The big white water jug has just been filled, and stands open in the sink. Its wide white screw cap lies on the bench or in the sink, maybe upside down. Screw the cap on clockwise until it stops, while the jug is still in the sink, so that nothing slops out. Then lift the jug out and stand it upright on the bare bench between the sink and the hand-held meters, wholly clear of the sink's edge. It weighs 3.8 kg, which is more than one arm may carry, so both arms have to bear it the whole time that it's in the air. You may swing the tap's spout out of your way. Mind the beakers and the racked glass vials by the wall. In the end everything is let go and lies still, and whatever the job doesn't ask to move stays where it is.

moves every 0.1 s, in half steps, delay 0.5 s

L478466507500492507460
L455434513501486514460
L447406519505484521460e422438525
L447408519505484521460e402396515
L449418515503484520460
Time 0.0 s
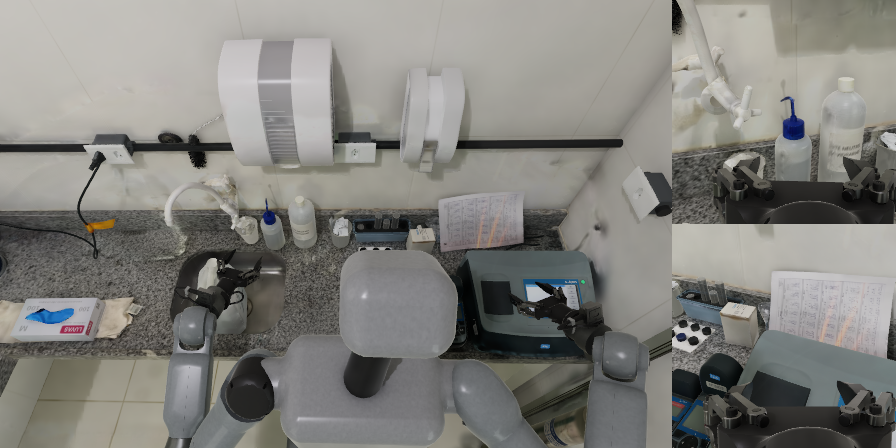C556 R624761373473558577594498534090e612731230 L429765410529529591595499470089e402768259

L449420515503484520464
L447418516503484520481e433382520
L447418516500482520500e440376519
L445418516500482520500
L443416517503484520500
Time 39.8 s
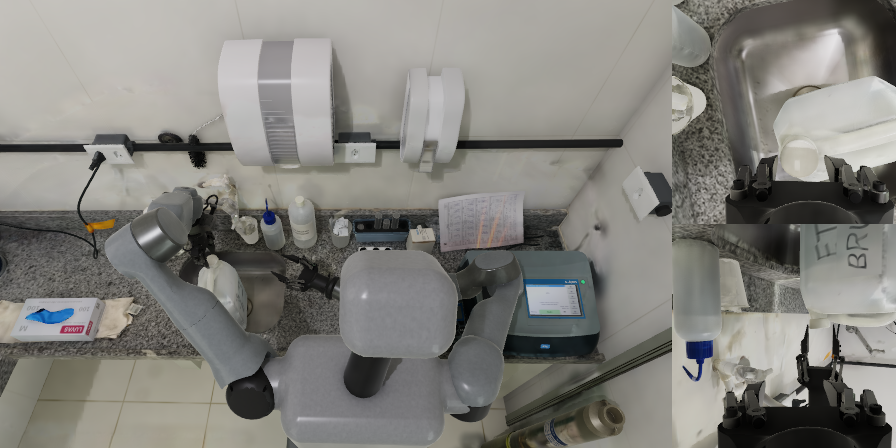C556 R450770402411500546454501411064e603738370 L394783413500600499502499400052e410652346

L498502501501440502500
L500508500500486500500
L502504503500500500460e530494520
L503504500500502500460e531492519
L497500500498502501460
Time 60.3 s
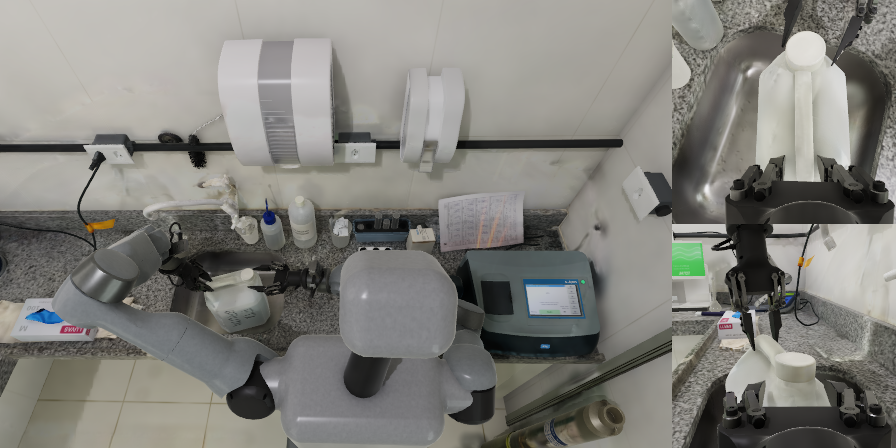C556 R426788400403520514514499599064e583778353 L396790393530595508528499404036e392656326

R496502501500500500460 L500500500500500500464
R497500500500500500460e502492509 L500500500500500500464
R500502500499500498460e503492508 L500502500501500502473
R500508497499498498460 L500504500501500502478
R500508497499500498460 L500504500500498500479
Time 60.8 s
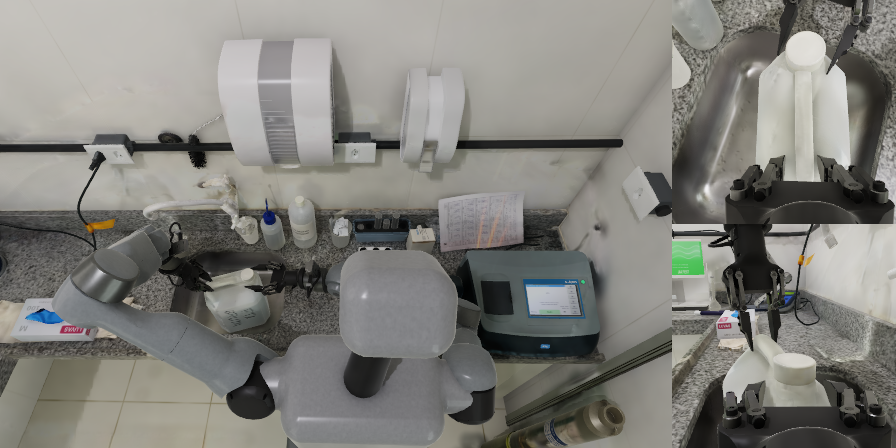C556 R423789400403520514514500599064e581777354 L396790393530595508528499404036e392656326

R500508497499500498460 L500504500500498500480
R500508497 L500502500500498500481
R500508497
R500508497
R500508497
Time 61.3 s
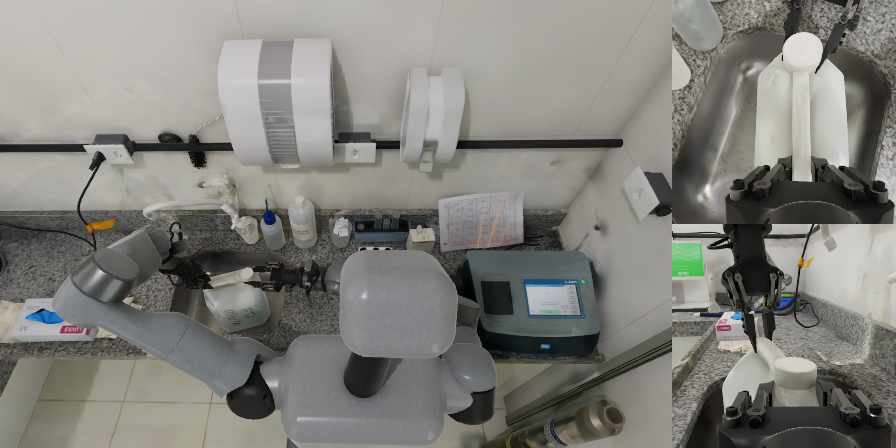C556 R423788401403520514514499599043e581776355 L396789393530595508527500404020e393656326

R500508497
R500508497
R500508497
R500508497
R500508497
R500508497
R499492498 L500502500
R497476500 L500500497
R494466499
R493456500
R493450500
R491444502502500506490e500480520
R491438502503498508490e501478522 L500498500
R490434503504498509490 L498496501
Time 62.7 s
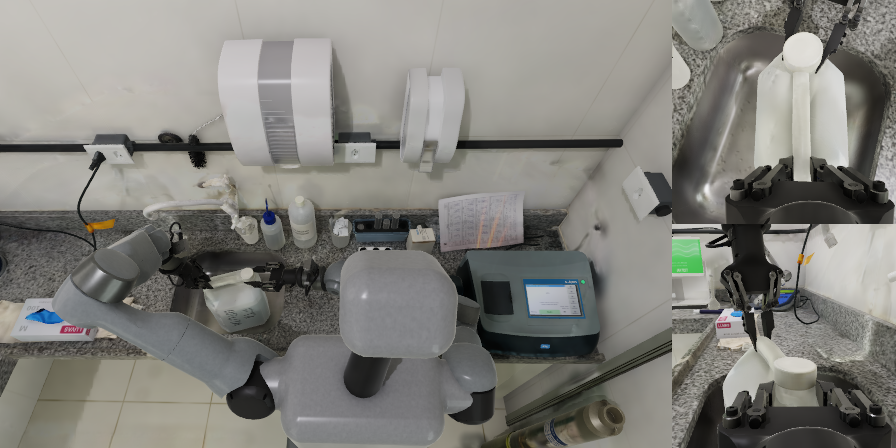C556 R423788401404523514514500599043e581776356 L396789393530595508527499404018e392656326

R490428503505498511490 L498492501
R488424501505500511490 L498486501
R488416501505500514490 L498480501
R488410504505498514490 L498472504
R489408508506500515490e501476522 L499468508
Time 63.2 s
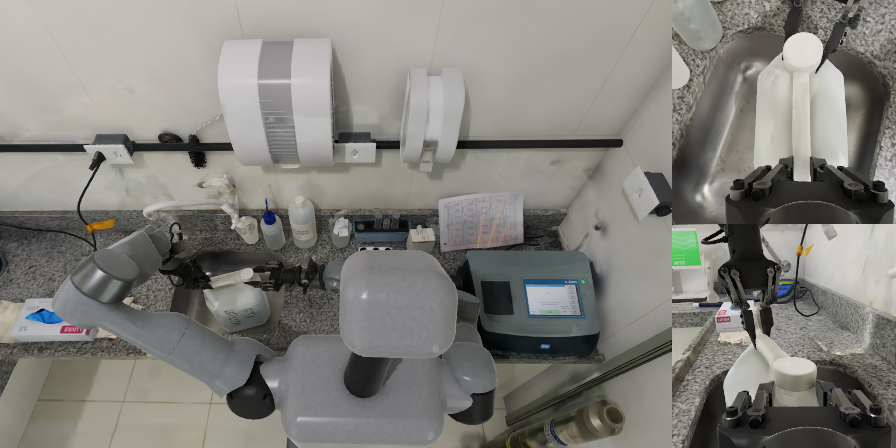C556 R423788401405527513514502599043e581774358 L396789393530595508528499404018e393655326

R490406510508500514490e502474523 L499468513
R490416507509500513490 L498476511
R489424505507500512490 L499484508
R488430504505500514490 L498488507
R488430504505498514490 L498488507
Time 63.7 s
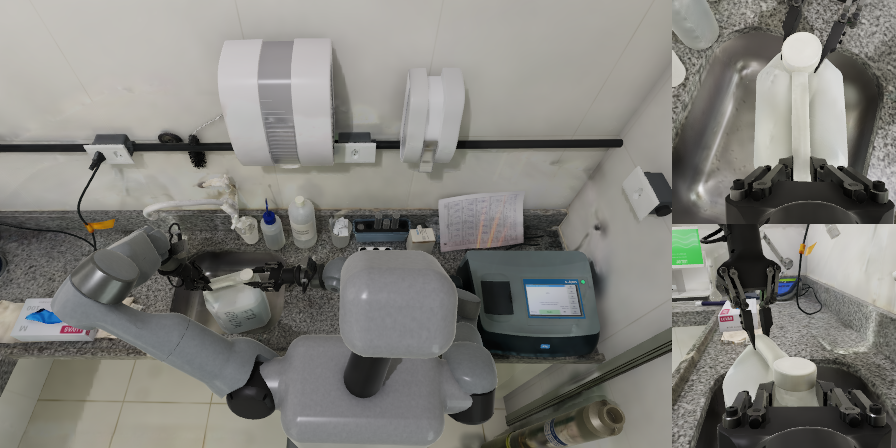C556 R423785400405528512514503599043e581772359 L396787391530595507528498404018e393655325

R488430504508498514490 L499488508
R489430505508500514490 L499488508
R491438504505500511490 L500494507
R492450499504498509490 L501498504
R490458497502498509490
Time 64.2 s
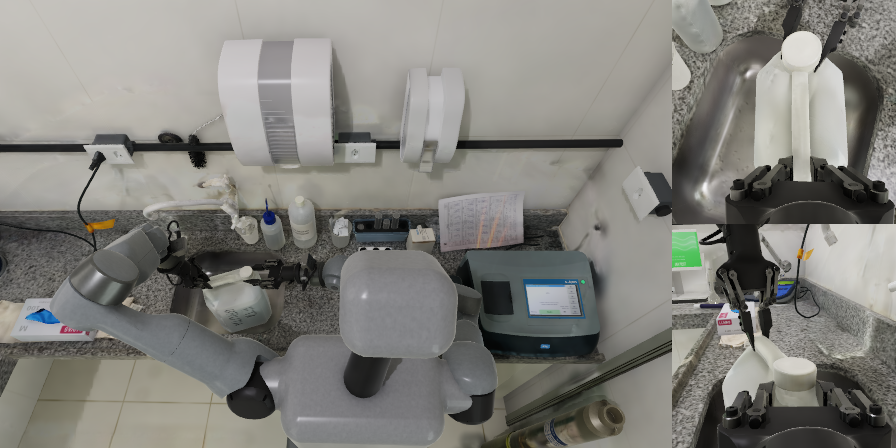C556 R423783400405528513514502599043e582770361 L396786392530595507528498404019e394654324

R492460496502498509490
R492460496502498509490
R493458498503498508490 L500496500
R493454498503498508490 L500490500
R492444496503498508490 L500482500
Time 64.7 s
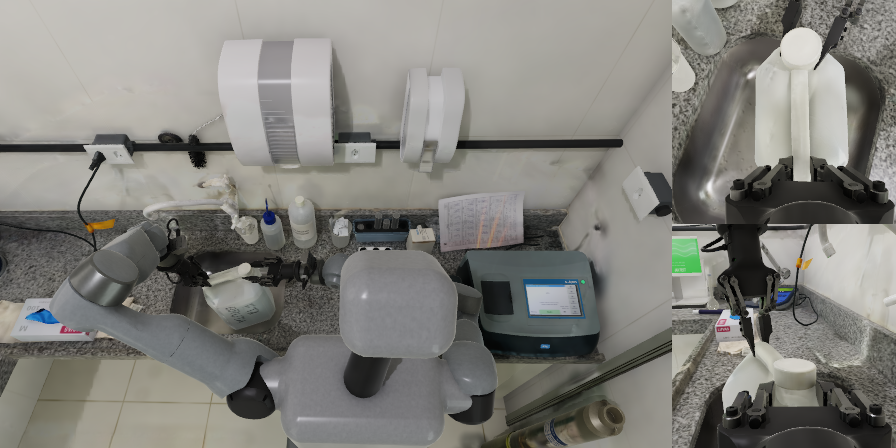C556 R423780401404525514514500599043e582770361 L396784393530595508528499404018e394653324

R493436498503498508490 L500474500
R492430499503498508490 L500466500
R492424499503500508490e501470524 L500462500
R492418499503500508490e501464529 L500454503
R493414498505498506490 L503450500
R495408496505498506490 L502442499
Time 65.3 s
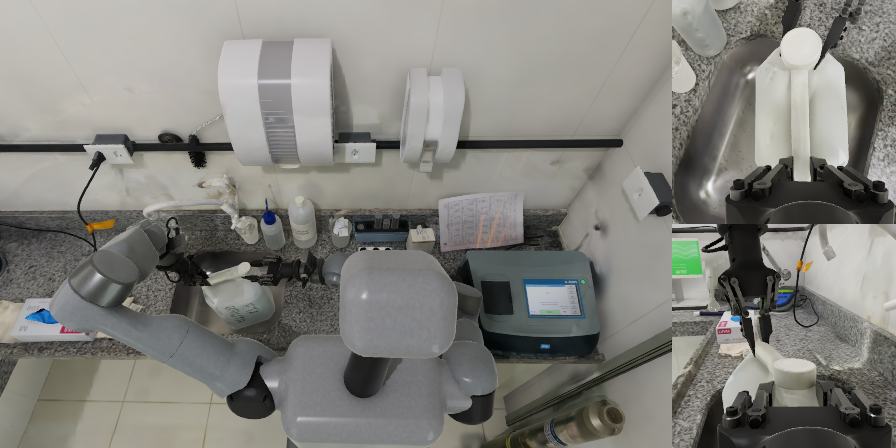C556 R423777401404525513514501599043e582769362 L396782393530595508528499404018e395652322

R495402496503498508490 L503436500e508484464
R493394498503498508490e500448534 L503428500e509484461
R496390501505500506490e504434539 L504422505
R504388499508500507490 L512420503
R512392499508498507490 L520422503
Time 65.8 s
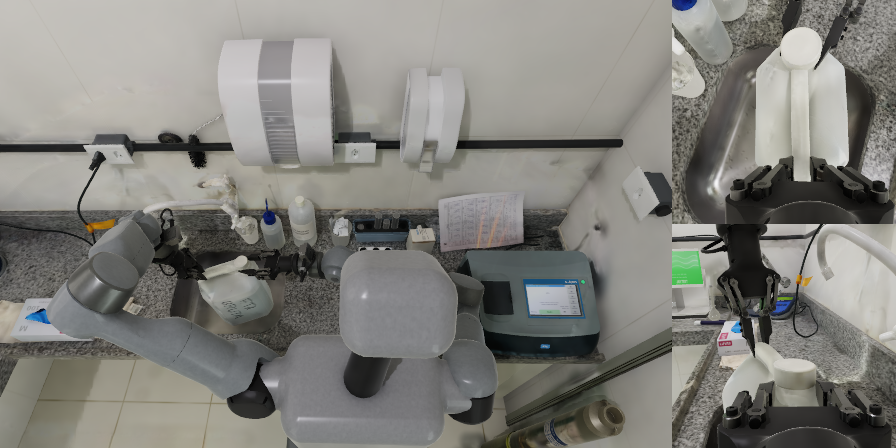C556 R423766401404525514514501599043e582762367 L396770392529595507528499404018e398647318

R524398495505498506490e528434524 L532426499
R534400495503500508490e541424522 L540430498
R551424492505500506490 L559452496
R565446490505500506490 L574472493
R546464491504498505490e553462491 L552490494e509494481
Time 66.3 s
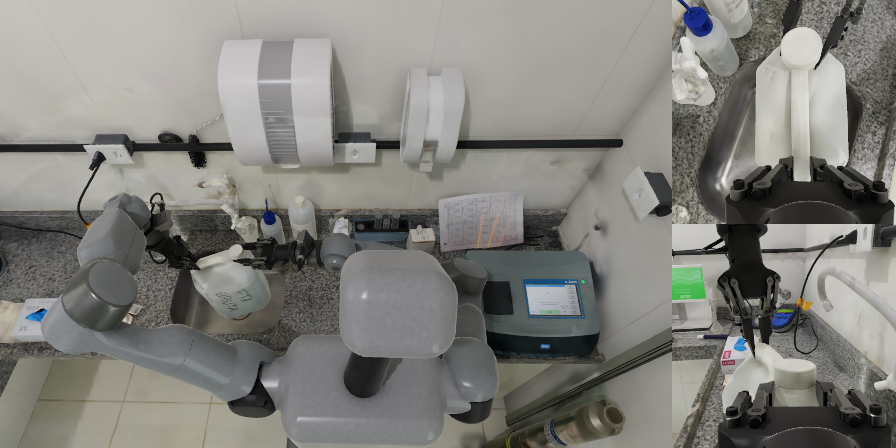C556 R423748400404525513514501599043e584752372 L397752392529595507528498404018e403643310

R547470490504498505490e558458487 L554496493e506496481
R560476491504500505490 L566498491
R548478494504500505490 L555498494
R548478494502500506490 L555498494
R558480492502500506490e565470467 L567498493
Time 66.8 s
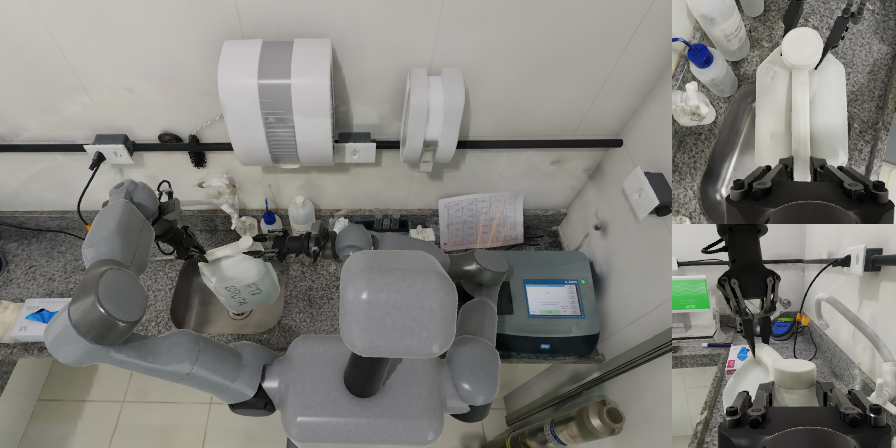C556 R435737398404524514514501599043e595743373 L408742390529596507528499404018e409638305

R548478494502500506490e553468474 L554498495
R550478493 L556498491
R560482491504500505490 L567498490
R548480494502500506490 L552498494e501500487
R551482495 L555498494e496502488
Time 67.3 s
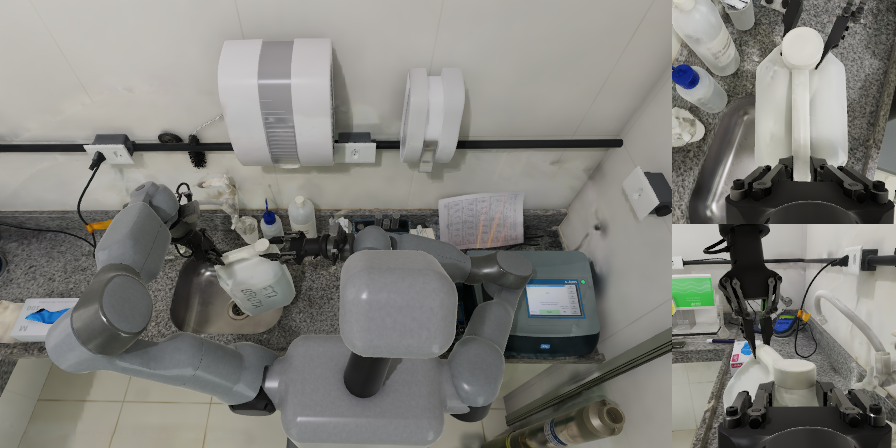C556 R448738396404524514514501599043e608737367 L421742388528596507529499404018e412636302

R561484492 L567498493
R546482496e543480461 L554498495
R548480494e542478456 L554498493
R561484492 L566498491
R548484494 L552498494
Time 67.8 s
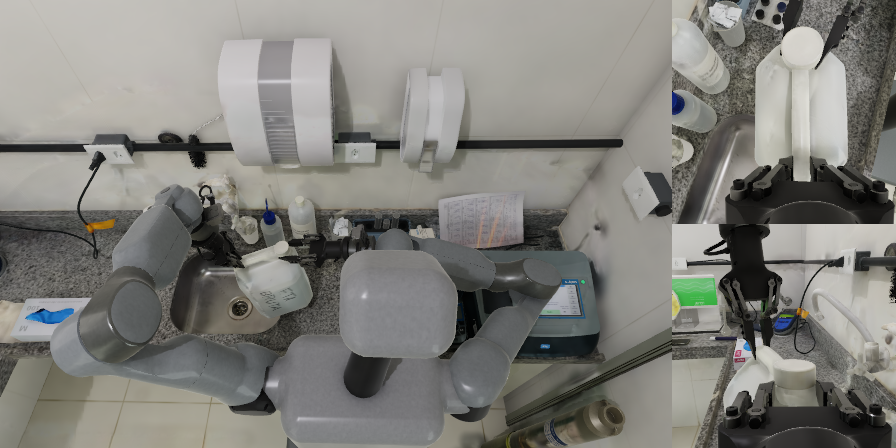C556 R460738394404524513514501599043e620733358 L433743385529596507528498404018e416634300

R547494500 L553506498e496502505
R560504503 L563514501e496502515
R548500504 L551512502
R540508508 L544518505
R545518511 L548526512
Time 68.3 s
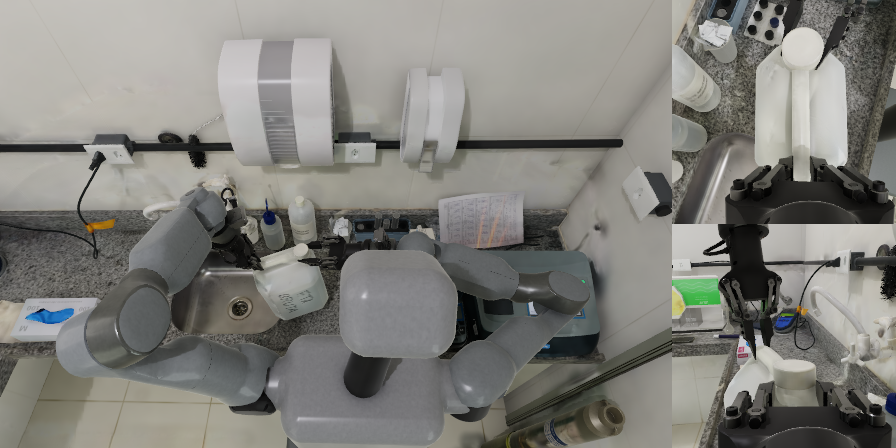C556 R473738391404523513514501599043e631730347 L447743383529595507528499404018e419633299

R555530517 L556526516
R551528515 L549516513
R535524511 L534508510
R530524510 L528502507e492504516
R526526508 L525504507e490506517
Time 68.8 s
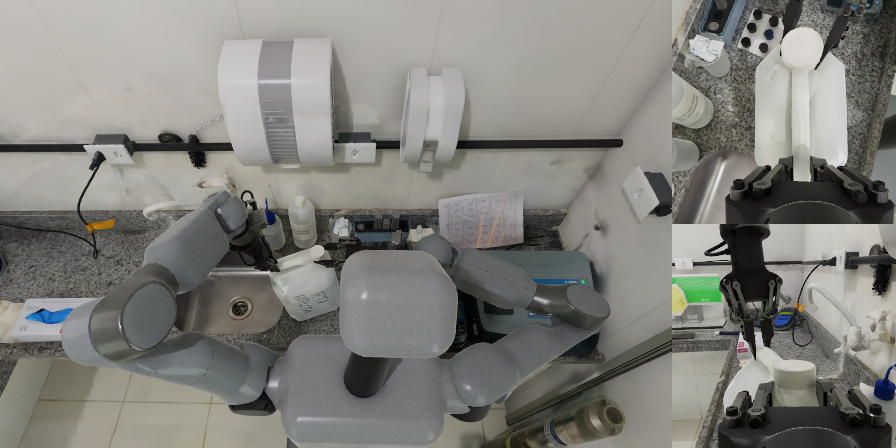C556 R485742393404523514514500599043e637728337 L458747385529595508528499404018e420632303

R526528508 L523504508
R522528506 L519504506
R521526505 L516504505
R520522503 L515504504
R518520504 L512504503
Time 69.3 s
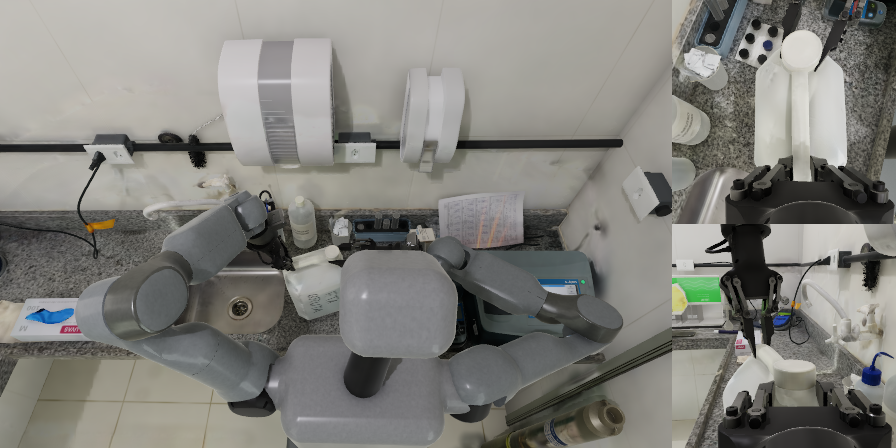C556 R493746395403520513514499599043e640728330 L466749387529595508528500404019e422632309

R515518504 L510504503
R512518503 L507504502
R515518504 L510504503
R517518503 L511504502
R515520504 L511504502e492504509
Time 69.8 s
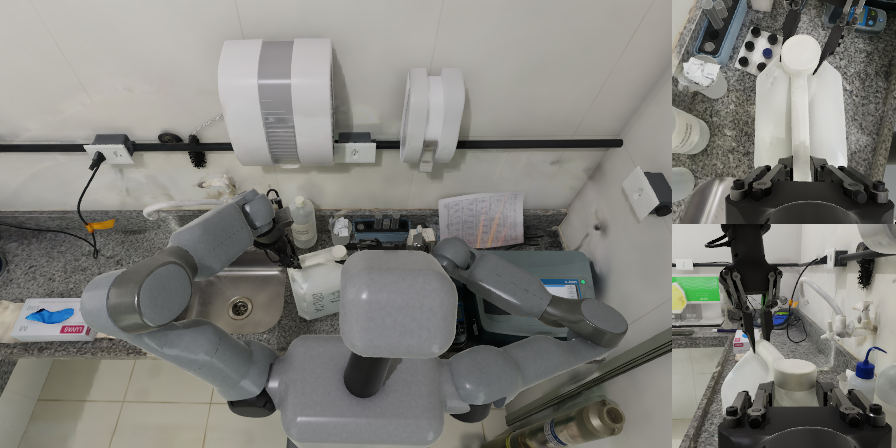C556 R497748396403520514514499599043e641727328 L470749388529595508528500404019e423632312

R512520503 L507504500e489506508
R510520503 L504504499
R508520501 L504504499
R508520501 L504504499
R508520501 L504504499
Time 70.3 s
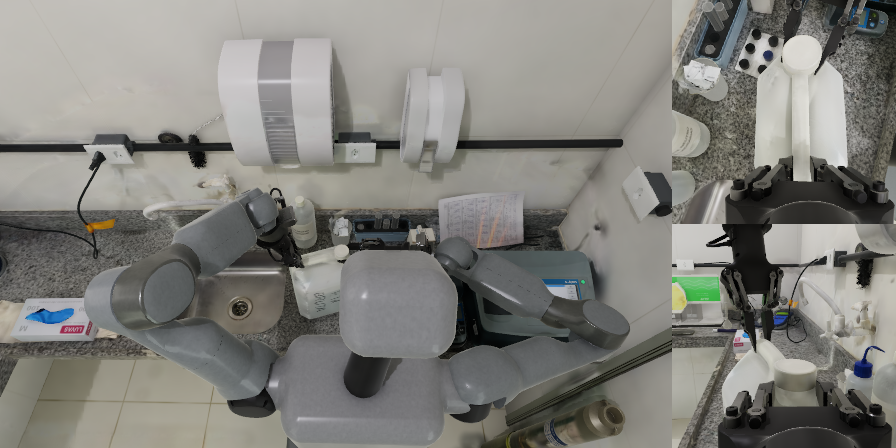C556 R498748396403519514514499599043e642727327 L472749389529595508528500404018e424631313

R508518501 L504504499
R506516501 L502504499
R506516501 L502504499
R506516501 L502504499
R506514501 L502504499
R506514501 L502504499
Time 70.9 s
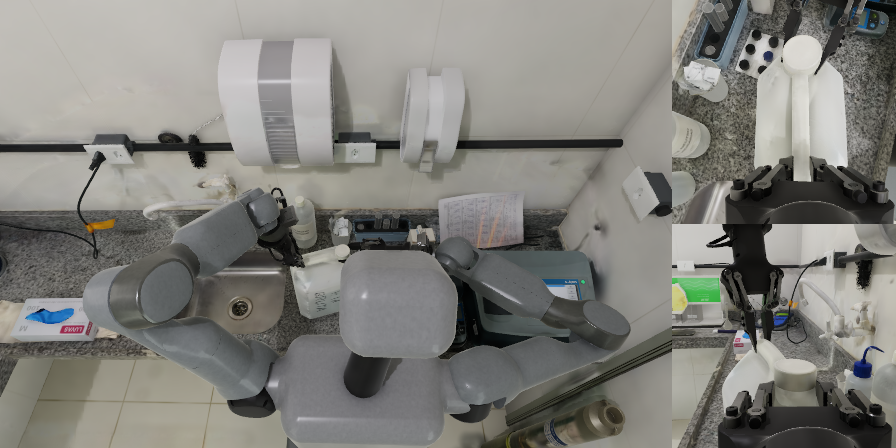C556 R498748396403519513513499599043e642727327 L472749389529595508528500404018e423632313

R503514500498500497523 L500504497499500498528
R503514500498500497523 L500504497499500498528
R503514500498500497520 L499504498500500500523
R504508505499502498507 L498506497498500501506
R502506503 L498506494
R501504502 L496504495
L498502497
R519480499 L491476494
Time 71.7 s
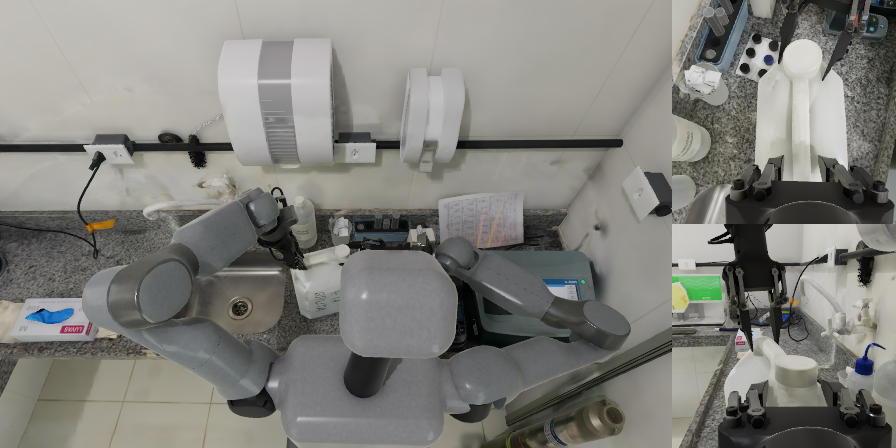C556 R499749396403520513513499599063e642727326 L473749389530595509528500404044e423632313

R536458496 L484450495
R548440497 L480434503
R548440497 L480432503
R548440497 L478432501
R546440496 L480432503
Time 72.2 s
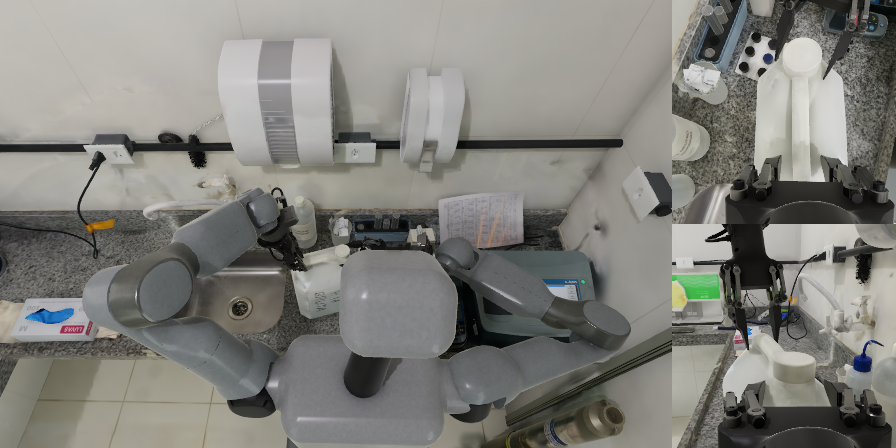C556 R500750396403521513513501599064e643726325 L472749387529595507527498404044e422632311

R529462499 L486458505
R511484502 L495484506
hold
hold
hold
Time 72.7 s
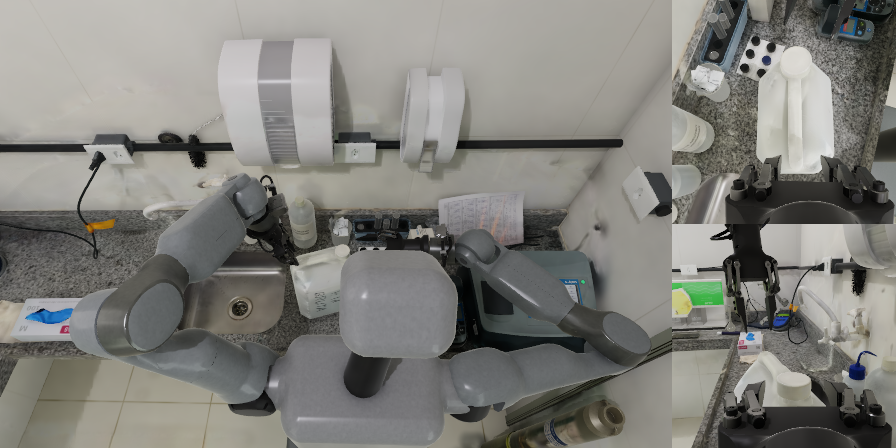C556 R511736394403521513513501599064e645721317 L467733386530595507527498404044e422631303

hold
hold
hold
hold
hold
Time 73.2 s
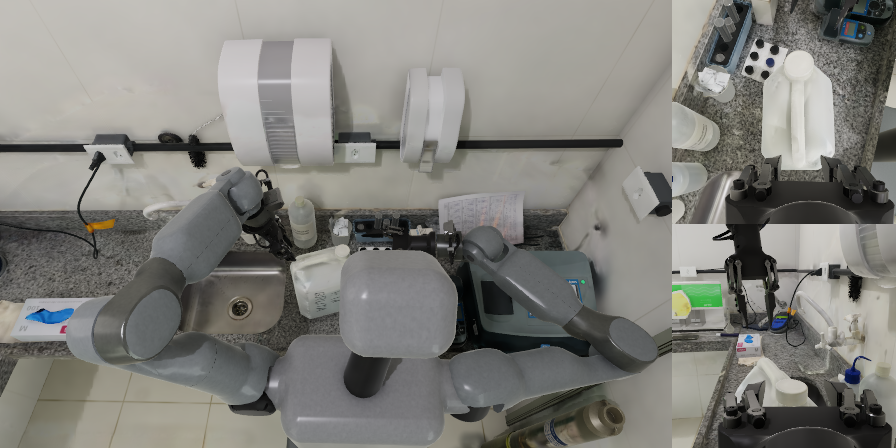C556 R513734395403521514514500599064e646720315 L467731387530595508527499404044e422631301

hold
hold
hold
hold
hold
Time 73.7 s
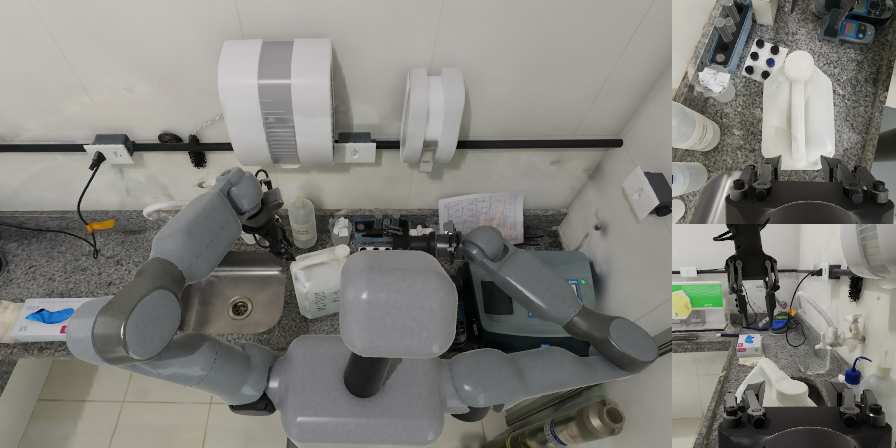C556 R513734395403521513514500599064e646720314 L467731387530595508527500404044e422631301

hold
hold
hold
hold
hold
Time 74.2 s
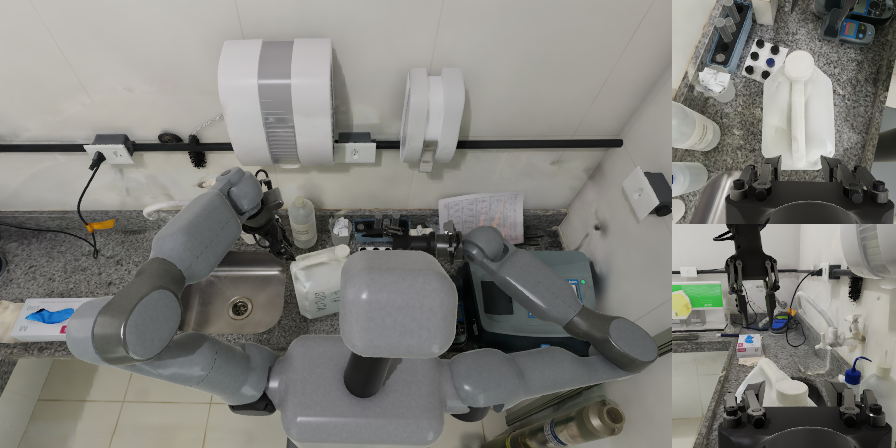C556 R513734395403521513514500599064e646720314 L467731387530595508527500404044e422631301

done
